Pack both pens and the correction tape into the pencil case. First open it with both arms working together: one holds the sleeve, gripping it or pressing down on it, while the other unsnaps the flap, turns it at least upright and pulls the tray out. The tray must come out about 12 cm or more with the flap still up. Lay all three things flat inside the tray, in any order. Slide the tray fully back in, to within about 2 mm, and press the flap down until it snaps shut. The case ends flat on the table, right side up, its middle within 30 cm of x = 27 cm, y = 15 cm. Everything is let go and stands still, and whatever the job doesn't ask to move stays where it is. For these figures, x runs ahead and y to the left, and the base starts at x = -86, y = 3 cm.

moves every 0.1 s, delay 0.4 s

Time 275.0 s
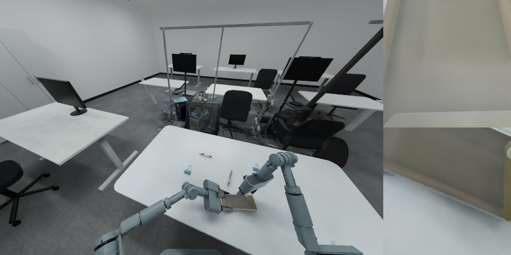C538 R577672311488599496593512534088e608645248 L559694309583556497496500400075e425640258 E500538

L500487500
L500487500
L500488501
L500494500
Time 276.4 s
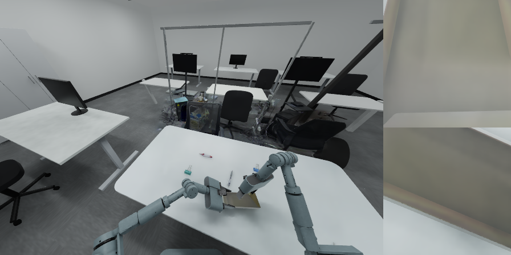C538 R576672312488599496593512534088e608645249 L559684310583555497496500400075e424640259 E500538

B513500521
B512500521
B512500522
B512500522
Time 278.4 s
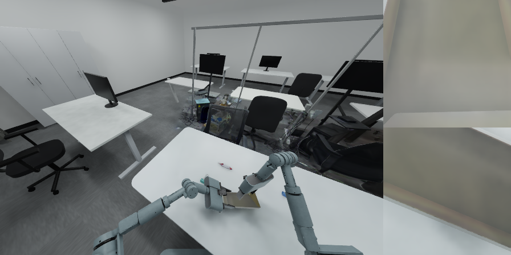C538 R575672316488599496593512535088e607645253 L558684314583555497497500400075e423640262 E500538

B512500522
B512500521
B512500521
B513500521
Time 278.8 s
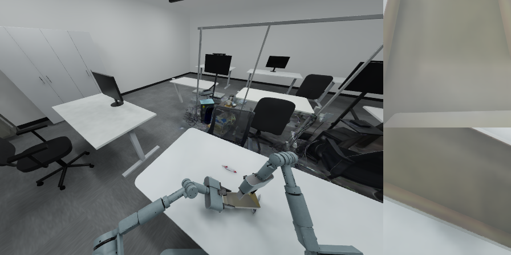C538 R575672314488599496593512534088e606645251 L557684312583555497496500400075e422641261 E500538

B513500521
B513500521
B513500522
B513500521
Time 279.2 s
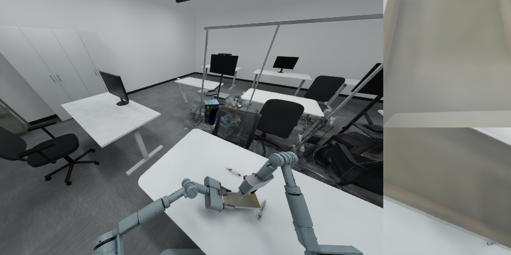C538 R577672316488599496593512535088e609645253 L560685314583555497496500400075e425641263 E500538

B510500516
B506500510
B503500506
hold
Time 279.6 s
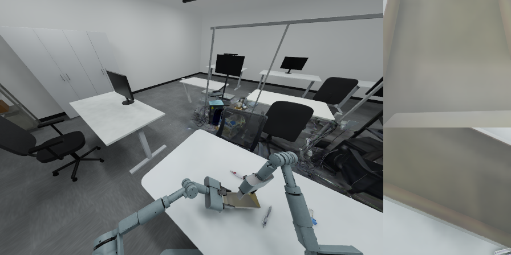C538 R575673313488599496593512535088e607646249 L558685310583555497497500400075e423641259 E500538

hold
hold
hold
L500501500
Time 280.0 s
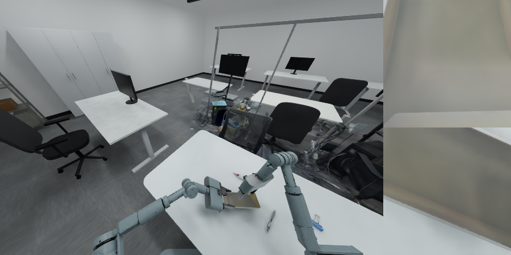C538 R578670314488599496593512533088e609643250 L561683311583555496495500400075e425639262 E500538

L500503500
R500501499 L497501496500496499490
R500502500 L493498491500493499490
R500502500 L492499487500492500490
R500502500 L492500488500491500490
R500503500 L493501487499492500490
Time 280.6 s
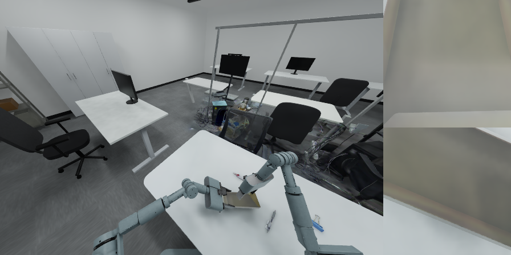C538 R579670313488599496594512533088e609643250 L561682312584555499498501400075e424640259 E500538

R501502500 L493501487499492500490
R501502500 L493501488500492500490
R500503501 L492502487500491500490
R500503500 L493501488500492500490
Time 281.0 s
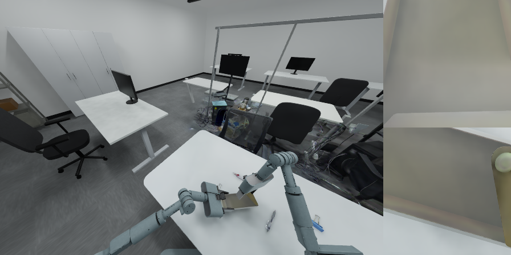C538 R578670314488599496594512533088e609643250 L557682307583555509511500401075e422645247 E500538

R500502500 L493502487499492500490
R500502500 L493503488499491500490
R501502500499499499500 L494504488500492500490
L496503492500496499490
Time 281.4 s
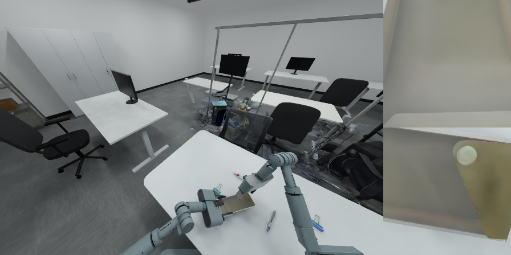C538 R578671314488599496594512533088e610644249 L553683302580556520524501403075e422649231 E500538

R499506500 L499506496
R499509500 L499508499
R499509499 L499509500
R499508499 L500508500
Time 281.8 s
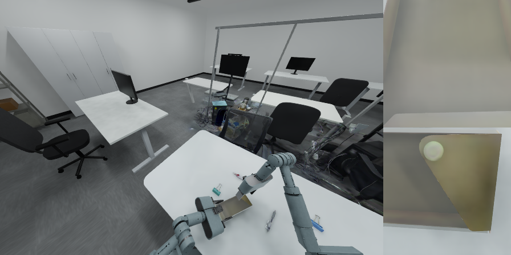C538 R578672314489599495593512534088e610644249 L550684298578555528534500406075e424649218 E500538

R500507499 L500507499
R500507499 L500506499e495501506
R499506499 L500506500e495501507
R499505500 L500506500
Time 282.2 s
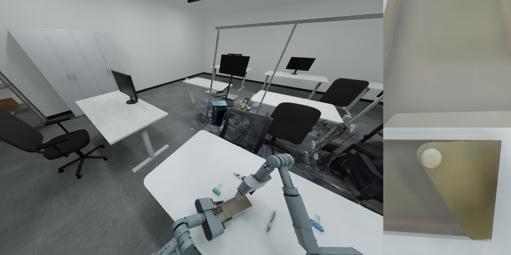C538 R578675314489599496593512534088e610644248 L551686298579555529535500406075e423650217 E500538

R500505500 L500505500
R500505499 L500504500
R500504499 L500503500
R500504499 L500504500
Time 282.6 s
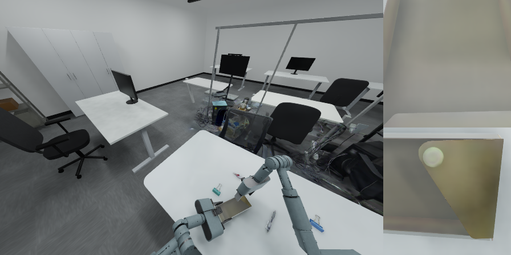C538 R578678314489599496593512534088e610645246 L551688298579555529534500406075e422650219 E500538

R499504500 L500503500
R500503500 L500503500
R500502500 L500503500
R500503499 L500502500
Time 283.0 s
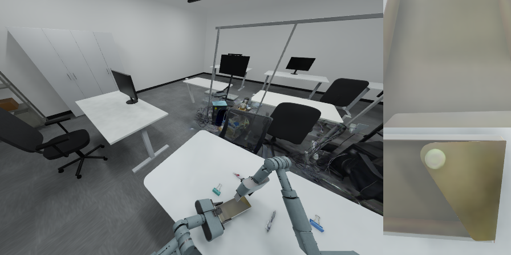C538 R578680314489599496593512534088e610645246 L551690298579554529535500406075e422650219 E500538

R500503499 L500502500
R500502500 L500503499
R500502500 L500503499
R499503500 L500502500
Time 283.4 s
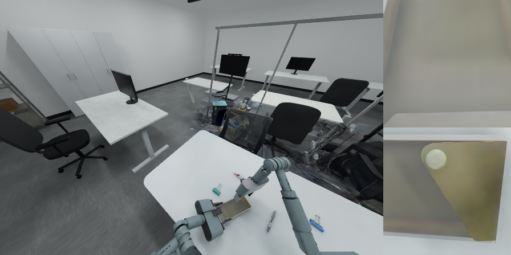C538 R578681314489599496593512534088e610645245 L551691298579555529535500406075e422650219 E500538

R499503500 L500502500
R500502499 L500503500
R500502499 L500503500
R500503500 L500503500
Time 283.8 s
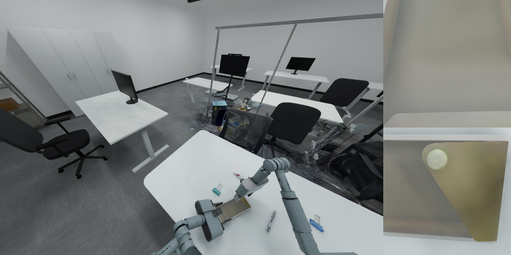C538 R578682314489599496593512534088e610645244 L551692298579555529535500406075e422650219 E500538

R500502500
hold
hold
hold
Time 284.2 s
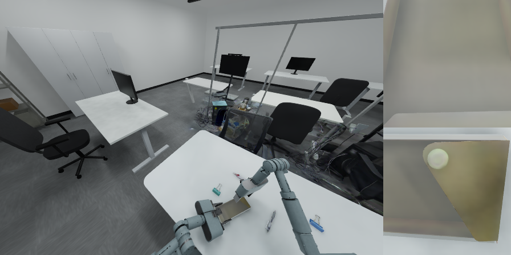C538 R578683314489599496593512534088e610645244 L551693298579554529534500406075e422650219 E500538

hold
R503503502
R506506503
R507506503500499500500
R503506501500499500479
R500506500500500500479
R499507500500500500493
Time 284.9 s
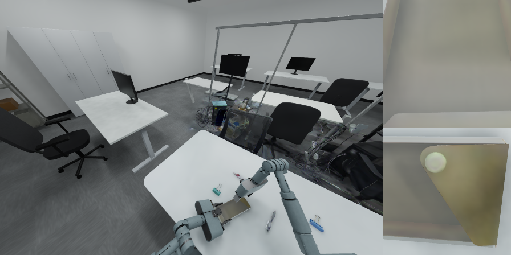C538 R579684314489599496593512534088e610645244 L551693299579554529534500406075e422650219 E500538

R499507499
R500505499
R500505499
R499505499
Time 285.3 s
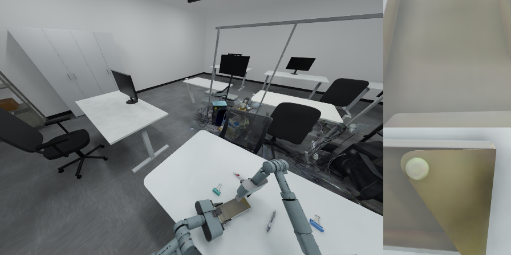C538 R580687315489599496593512534068e611646243 L551693299579554529534500406075e422650219 E500538

R499504499
R500503500
R500503500
R500503500
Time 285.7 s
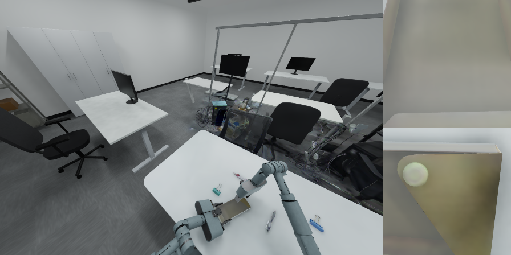C538 R579689315489599496593512535068e611646242 L551693299579554529534500406075e422650219 E500538

R500502500500500500460
R499501500500500500460
R500500500500500500460
R500500499500500500460
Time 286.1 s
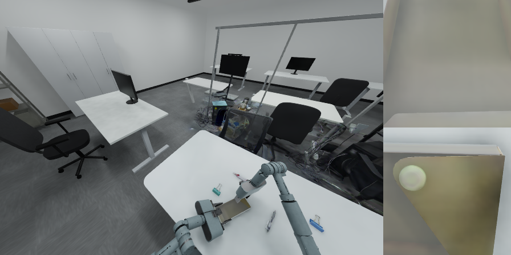C538 R579690315489599496593512535068e611646241 L551693299579554529534500406075e422650219 E500538

R500501500500500500460
R500499500497500508490
R500496499494500516490
R501496500493500517490
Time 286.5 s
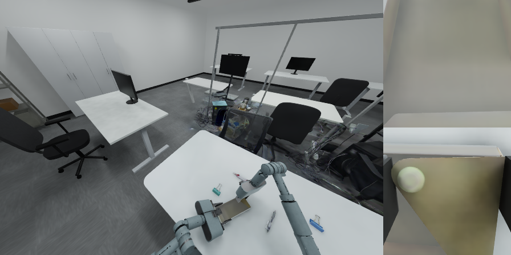C538 R579690315489599496593512535051e611646241 L551693299579554529534500406075e422650219 E500538

R501496501493500517490
R501496501493500518490
R502497501493501517490
R501498501496501509490
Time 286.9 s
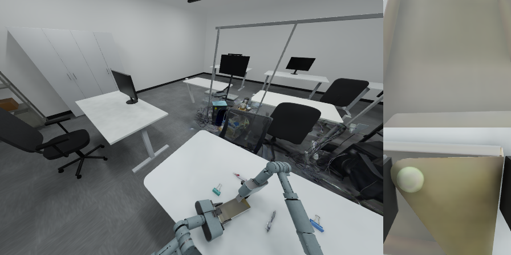C538 R579690315471595489589531533052e613645243 L551693299579554529534500406075e422650219 E500538

hold
hold
hold
R502501498503500493514
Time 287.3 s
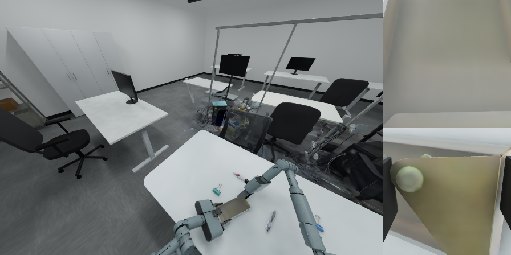C538 R580688315451585481580552530052e614644246 L551693299579554529534500406075e422650219 E500538

R505501496506500485508
R505501494506499483500
R504500495507499484500
R504501496507500484500
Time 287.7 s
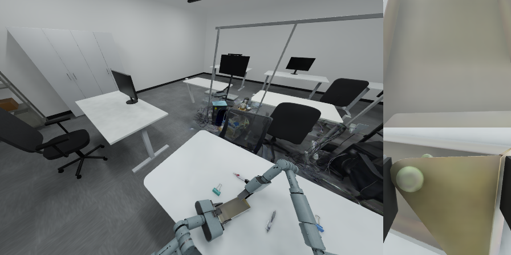C538 R580688315455588483582548530056e614644245 L551693299579554529534500406075e422650219 E500538

R505501495506500483500
R505500495507499483500
R504499496507499484500
R504495498503499491492
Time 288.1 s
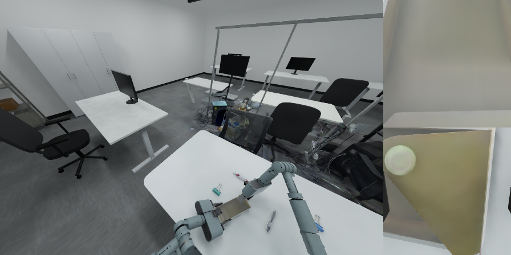C538 R583689313479597491592522533060e614645240 L551693299579554529534500406075e422650219 E500538

R504490501501499498492
R504493502
R504492502500500500489
R505489502500500500489
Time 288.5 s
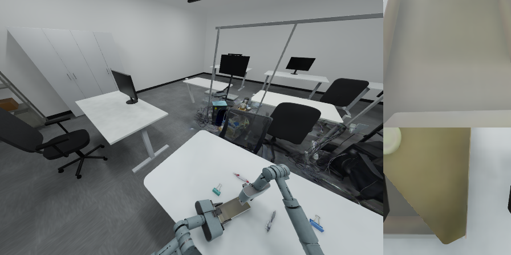C538 R584689310500600498593500535055e614646238 L551693299579554529534500406075e422650219 E500538

R504496503498500507484
R504504502495500513486
R505506501494500515484
R503506501494500516487
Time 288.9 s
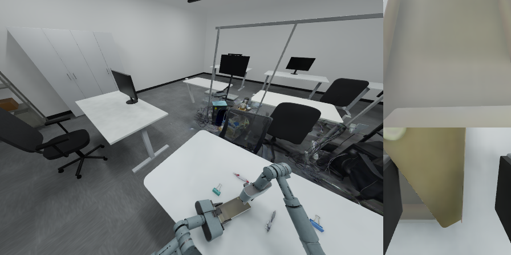C538 R586685311501600499594500535045e615646239 L551693299579554529534500406075e422650219 E500538

R503506501493501515487
R502505501493500515489
R501503501497500509486
R501501500500501502488
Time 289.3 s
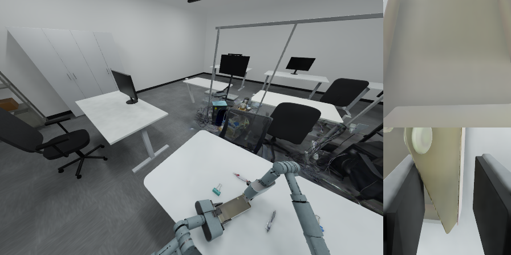C538 R587686312478597492591523535021e617645241 L551693299579554529534500406075e422650219 E500538

hold
hold
hold
R506499503
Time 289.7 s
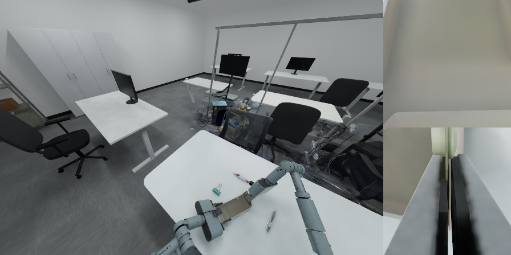C538 R588688312465593486587537532001e618644241 L551693299579554529534500406075e422650219 E500538

R512499505
R513500504
R513500505
R513500505
R513500505
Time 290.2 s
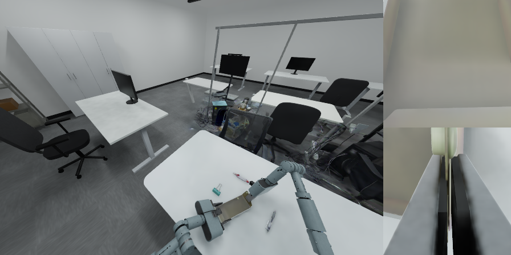C538 R590688313465593486587537532001e619644242 L551693299579554529534501406075e422650219 E500538

R513500505
R509500504
R509500504
R511500505
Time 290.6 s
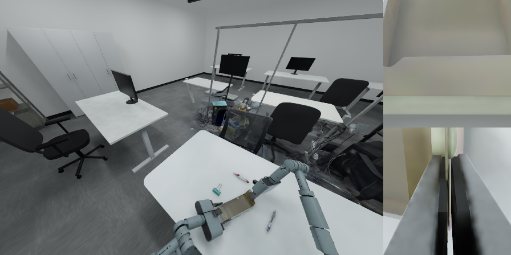C538 R595688315465593486587537532001e622643243 L551693299579554529534500406075e422650219 E500538

R513500505
R513500505
R513500505
R513500505
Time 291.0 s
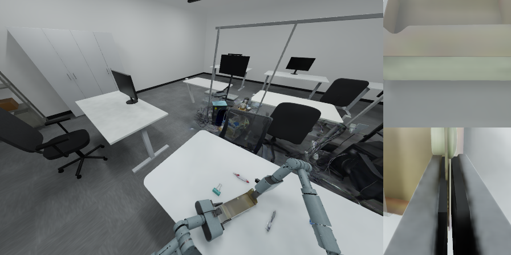C538 R600688317465593486587537532001e624642245 L551693299579554529534500406075e422650219 E500538

R513500505
R509500503
R509500504
R512500505
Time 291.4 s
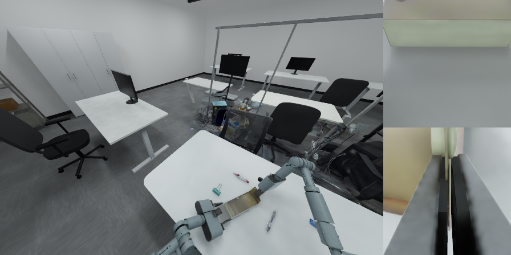C538 R605688319465593486587537532001e627640246 L551693299579554529534500406075e422650219 E500538

R513499505
R513500505
R513500505
R513499505
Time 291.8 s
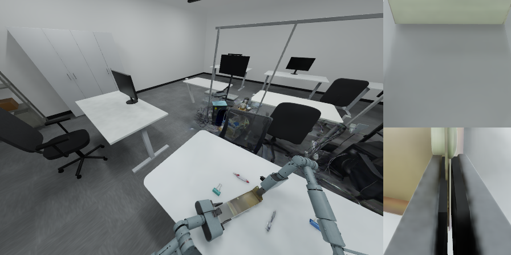C538 R610688320465593486587537532001e629639248 L551693299579554529534500406075e422650219 E500538

R513500505
R509500504
R508500504
R511500505
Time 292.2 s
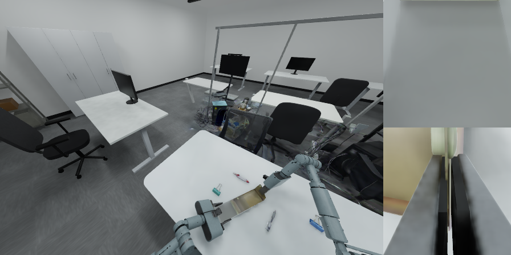C538 R615687322465593486587537532001e632637250 L551693299579554529535500406075e422650219 E500538

R513499505
R513499505
R513500505
R513500505
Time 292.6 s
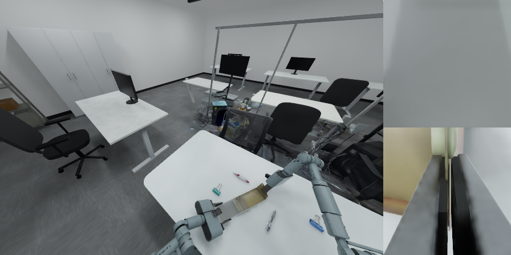C538 R620688324465593486587537532001e634635252 L551693299579554529535500406075e422650219 E500538

R513500505
R509500504
R503500502500499500520
R500500500500499500520
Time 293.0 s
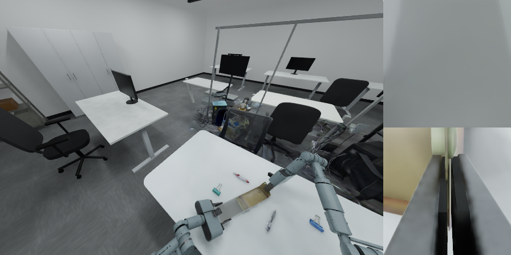C538 R625687326465593486587537532001e636633254 L551693299579554529535500406075e422650219 E500538

R501500500500500500507
R501500500
hold
hold
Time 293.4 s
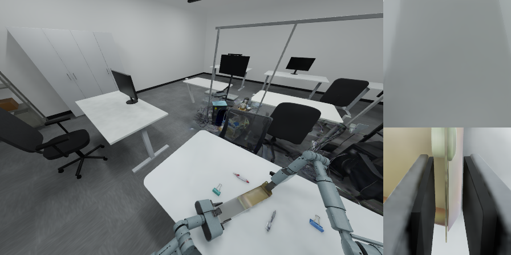C538 R628687328465593486587538533021e637632255 L551693299579554529535500406075e422650219 E500538

R502494501500500500536
R504489501500500500536
R505487502500500499518
R505487503
R503492502
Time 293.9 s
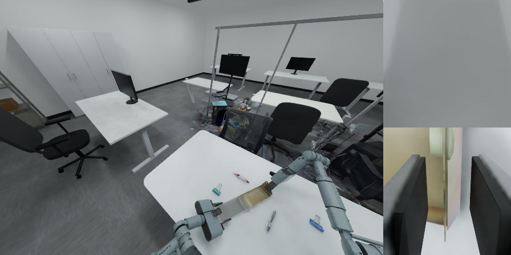C538 R628687328465593486587538533038e638632256 L551693299579554529535500406075e422650219 E500538

R504492502
R505489502
R505487502
R505487502
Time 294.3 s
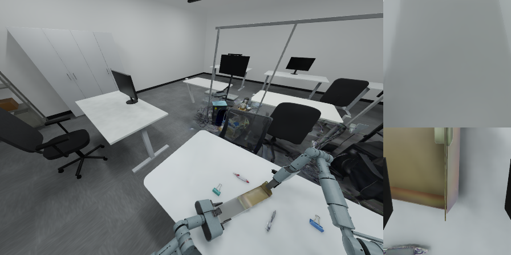C538 R630682328466593486587537533057e639630257 L551693299579554529535500406075e422650219 E500538

R503492502
R501498501
hold
hold
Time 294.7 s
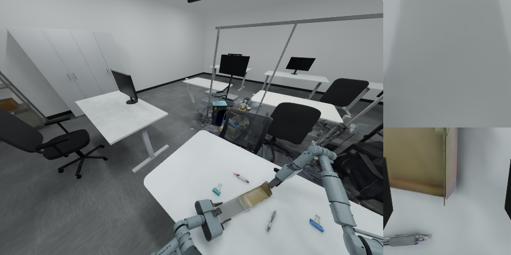C538 R632677329466593485587537533057e640629258 L551693299579554529535500406075e422650219 E500538

hold
R508503498500501498500e504500496
R531513490501503491500e513501484
R562523479501504481500e525500468
R590526466501503471500e537496454
R611519455501501464500e546489441
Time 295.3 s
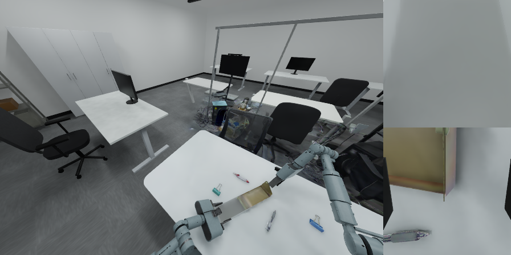C538 R633676329467593486587536532057e643628256 L551693299579554529535500406075e422650219 E500538

R623506447501496459500e551478431
R625487445501489456500e554464426
R613468449499481456500e554448425
R591455459497472459500e550433432
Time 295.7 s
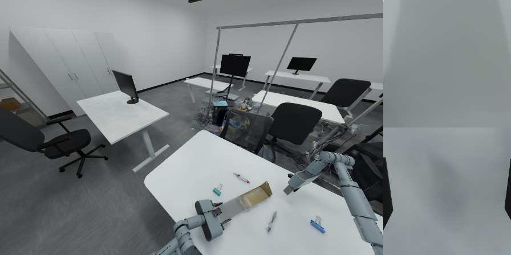C538 R669687316506599490595497530057e656625238 L550694297578554530536500407075e422651216 E500538

R561451471494464464500e544419441
R527458478489460470500e537408457
R496471481485457478500e529403474
R471487478482456487500e520402489
